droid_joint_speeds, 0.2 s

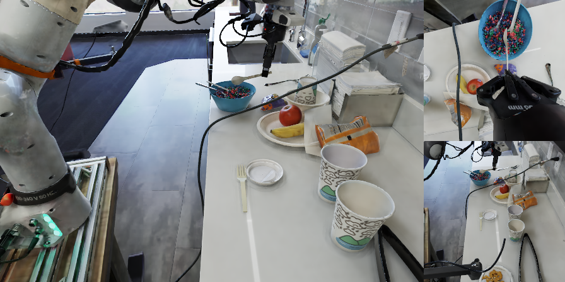R joints 15 40 11 -67 -2 103 50, 665 287 134, -11 6 -99, 45 89 0, 3. Camera 292 -540 446, 17 82 -55, 97 -23 -4

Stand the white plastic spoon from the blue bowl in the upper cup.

[-0.04, -0.41, -0.15, -0.30, -0.09, -0.05, 0.10, 1.00]
